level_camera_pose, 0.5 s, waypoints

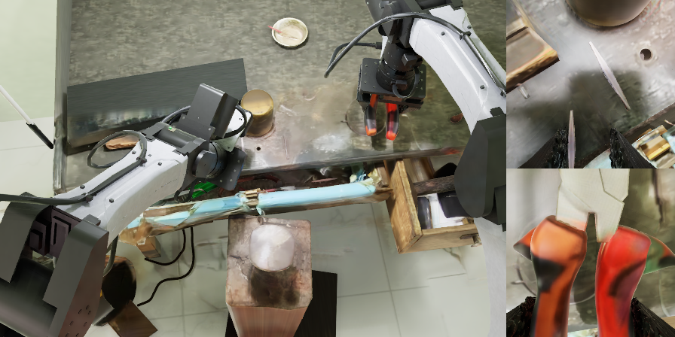R 214 788 472, 0 100 -1, 99 0 -15, 58. L -61 821 379, 19 92 35, 90 -2 -43, 30. Camera 836, -1 91 41, 100 1 0
R553697368500600499599500485058 L485705345519592535590498457030

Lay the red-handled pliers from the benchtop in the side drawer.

R553696368500600500599500485016 L482706346517591538591500458031
